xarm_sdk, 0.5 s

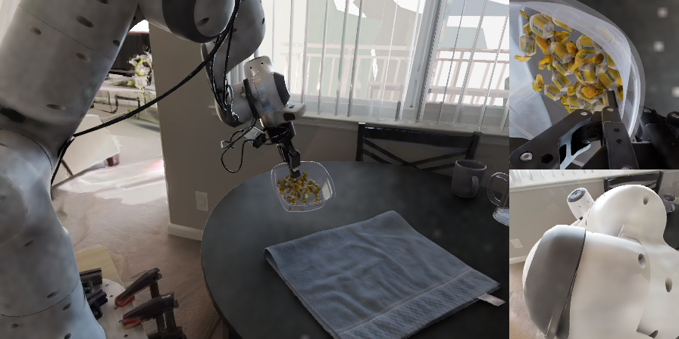R 661 180 119, 29 -20 -94, 33 94 -10, 15. Camera 48 -503 531, 52 75 -41, 83 -56 2
arm.set_servo_cartesian([661.3, 180.2, 119.2, -173.7, 19.8, 162.8])
arm.set_gripper_position(145)

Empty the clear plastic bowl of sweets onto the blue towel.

arm.set_servo_cartesian([633.8, 18.4, 156.4, -196.5, 18.0, 150.3])
arm.set_gripper_position(1)
